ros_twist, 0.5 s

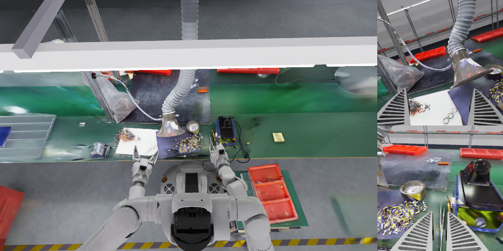R 454 -148 108, 84 11 -52, 13 -99 0, 25. L 368 263 229, 94 1 -34, -10 -95 -30, 119. Camera -120 -1 1306, 52 1 -86, 0 -100 -2

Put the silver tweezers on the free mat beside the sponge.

right_twist: {linear: {x: 0.045, y: -0.005, z: -0.121}, angular: {x: -0.01, y: 0.09, z: -0.19}}
right_gripper: {position: 0.026}
left_twist: {linear: {x: 0.000, y: 0.000, z: 0.000}, angular: {x: 0.00, y: 0.00, z: 0.00}}
left_gripper: {position: 0.119}
